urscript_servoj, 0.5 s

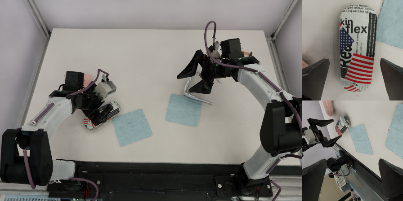R joints 11 96 73 -33 -45 41, 342 -95 170, 26 77 -58, -14 -57 -81, 85. L joints -4 76 42 -27 24 42, 271 243 54, 35 -43 -83, -78 -63 -1, 85. Camera -176 17 938, 49 2 -87, 3 -100 -1
servoj([0.1951, 1.6815, 1.2736, -0.5815, -0.7903, 0.7196]) # right
rq_move(0) # right
servoj([-0.0646, 1.3218, 0.7296, -0.4721, 0.4133, 0.7274]) # left
rq_move(0) # left

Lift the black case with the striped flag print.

servoj([-0.0614, 1.3399, 0.6952, -0.4380, 0.4228, 0.7351]) # left
